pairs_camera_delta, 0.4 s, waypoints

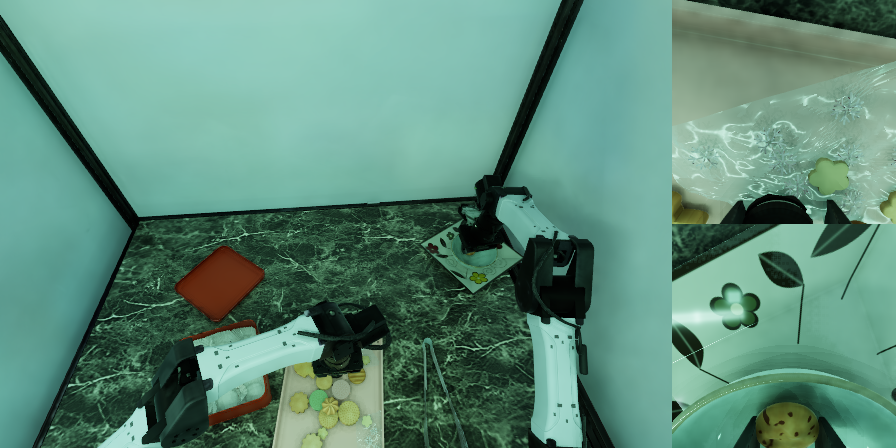R 378 69 974, 1 51 86, 99 -13 7, 33. L 3 316 786, 1 53 84, 99 -11 5, 47. Camera 813, -3 -67 -74

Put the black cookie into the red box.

R: position x=+0 y=+0 z=+0 grip=+13 | L: position x=-3 y=+1 z=-1 rotation rx=-0.4 ry=-0.3 rz=+0.5 grip=+1
